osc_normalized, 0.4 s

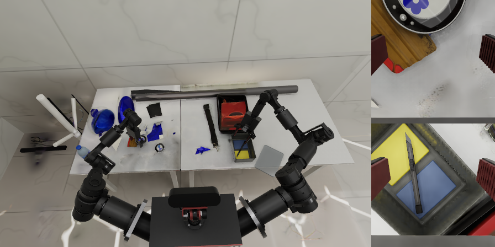R 463 -347 123, -21 23 -95, 69 72 2, 84. L 514 382 36, -3 9 -100, -63 -78 -5, 86. Camera -163 12 1289, 55 0 -83, -3 -100 -3

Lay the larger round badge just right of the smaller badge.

[0.000, 0.000, 0.000, 0.000, 0.000, 0.000, -1.00, 0.075, 0.016, -0.058, 0.028, -0.010, -0.073, -1.00]
